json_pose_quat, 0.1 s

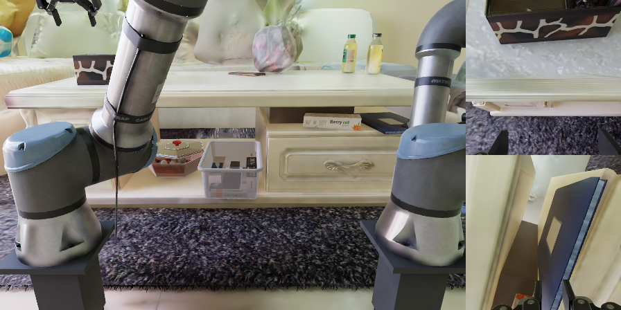R 418 -519 19, 98 18 -9, -3 -31 -95, 24. L 368 418 321, 48 3 -88, 1 -100 -3, 88. Camera -554 2 277, 94 1 -33, 1 -100 -1
{"right": {"position": [0.418, -0.519, 0.019], "rotation": [0.448, -0.632, 0.379, -0.506], "gripper": 0.024}, "left": {"position": [0.368, 0.418, 0.321], "rotation": [0.016, -0.969, -0.003, -0.247], "gripper": 0.088}}

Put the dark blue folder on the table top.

{"right": {"position": [0.418, -0.531, 0.014], "rotation": [0.479, -0.594, 0.419, -0.491], "gripper": 0.023}}
